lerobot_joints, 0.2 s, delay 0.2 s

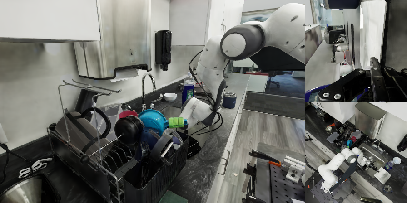R joints -7 58 -12 -102 -97 112 71, 528 -416 12, 1 -99 -15, 3 15 -99, 4. Camera 256 568 437, 54 -77 -34, -82 -57 -1
{"j1.pos": -7.3, "j2.pos": 58.1, "j3.pos": -12.0, "j4.pos": -102.3, "j5.pos": -97.4, "j6.pos": 112.2, "j7.pos": 71.0, "grip.pos": 5}

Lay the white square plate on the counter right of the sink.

{"j1.pos": -7.1, "j2.pos": 59.2, "j3.pos": -12.5, "j4.pos": -101.8, "j5.pos": -97.5, "j6.pos": 111.6, "j7.pos": 70.5, "grip.pos": 25}
